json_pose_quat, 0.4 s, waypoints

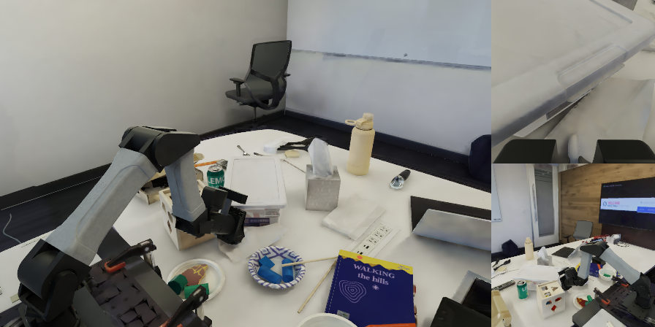R 506 88 14, 84 2 -55, 6 -100 6, 7. Camera -23 -464 656, 64 63 -45, 70 -72 -2
{"arm": {"position": [0.506, 0.088, 0.014], "rotation": [0.011, 0.879, 0.042, 0.475], "gripper": 0.007}}

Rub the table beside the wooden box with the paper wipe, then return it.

{"arm": {"position": [0.501, 0.071, 0.004], "rotation": [0.038, 0.891, 0.025, 0.452], "gripper": 0.000}}
